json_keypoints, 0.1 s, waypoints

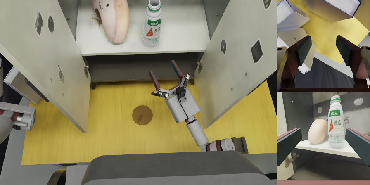R 418 -57 399, 86 44 27, 47 -88 -6, 77. L 474 385 320, -1 -7 -100, -83 -56 4, 48. Camera 50 29 1076, 38 -1 -93, -3 -100 0
{"right": {"points": [314.9, -110.1, 366.7, 394.5, -14.3, 402.0, 440.5, -99.7, 396.3]}, "left": {"points": [475.3, 392.7, 439.8, 446.2, 365.3, 321.5, 502.7, 403.8, 318.6]}}

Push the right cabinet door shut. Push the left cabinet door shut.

{"right": {"points": [237.7, -149.3, 337.2, 324.2, -67.4, 371.3, 354.7, -121.5, 367.0]}, "left": {"points": [468.6, 396.8, 445.5, 442.2, 371.3, 328.3, 493.2, 384.6, 325.8]}}
